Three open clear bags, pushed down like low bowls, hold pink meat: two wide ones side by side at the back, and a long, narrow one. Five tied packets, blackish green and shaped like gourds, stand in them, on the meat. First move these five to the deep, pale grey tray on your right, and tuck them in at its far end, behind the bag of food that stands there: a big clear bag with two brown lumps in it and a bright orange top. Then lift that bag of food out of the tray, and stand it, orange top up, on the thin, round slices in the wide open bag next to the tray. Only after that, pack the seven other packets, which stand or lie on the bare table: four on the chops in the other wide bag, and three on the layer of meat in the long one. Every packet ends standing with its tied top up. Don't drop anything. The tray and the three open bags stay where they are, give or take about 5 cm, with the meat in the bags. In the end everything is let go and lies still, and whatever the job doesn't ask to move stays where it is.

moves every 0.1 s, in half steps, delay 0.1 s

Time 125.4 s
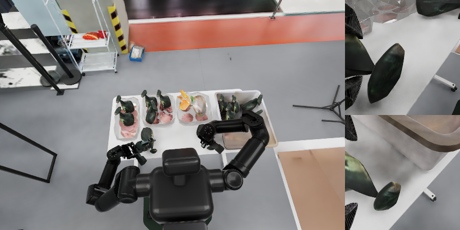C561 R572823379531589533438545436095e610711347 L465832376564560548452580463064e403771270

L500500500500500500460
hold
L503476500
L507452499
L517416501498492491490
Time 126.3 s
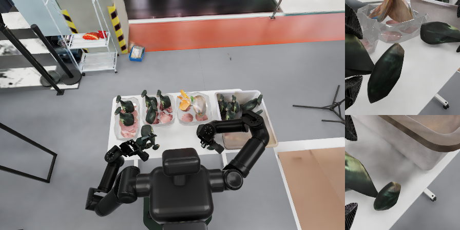C561 R572823379531589533438545436095e610711347 L471806376563557553474579445063e407772263

L489352528478454456490
L446378548475450455490
L424398559477450454490
L407422566477448454490
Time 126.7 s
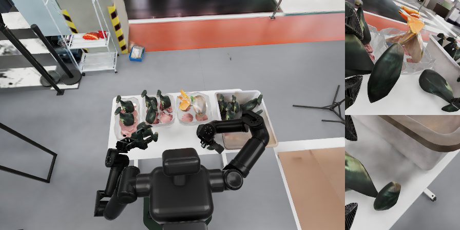C561 R572823379531589533438545436095e610711347 L463783384560549564523565428063e416778262

L404432566477450454490
L398452568475450455490
L395464571475448455490
L392486574474448454490
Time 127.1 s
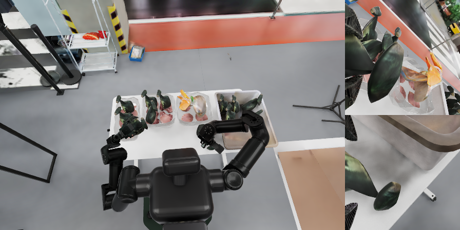C561 R572823379531589533438545436095e610711347 L442776397548546575568534435063e422783275

L390496578477450454490
L400520567479456460490
L410538555480462464490
L441542532486474475490
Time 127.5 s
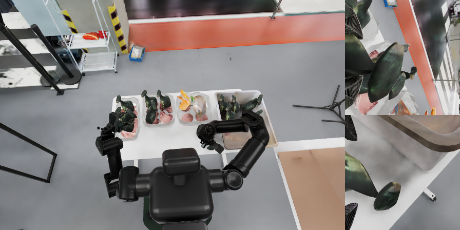C561 R572823379531589533438545436095e610711347 L422782409537548580591499459063e424783289

L465532514493484485490
L485516505496492493490
L494500502
L497492503
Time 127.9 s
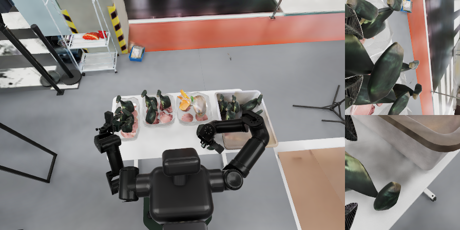C561 R572823379531589533438545436095e610711347 L418787411534548581594491466063e426784293

L498492501
L498492501
L497492503
L497496503
L498498501
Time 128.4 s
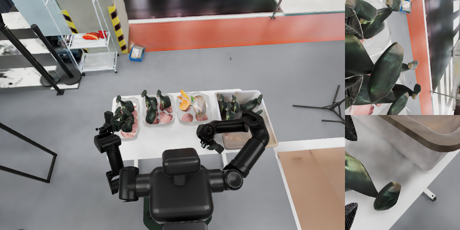C561 R572823379531589533438545436095e610711347 L418786411534548581594492466063e426784293

hold
hold
L488516502499496496490
L475532505495492491490
L466564500491486487490
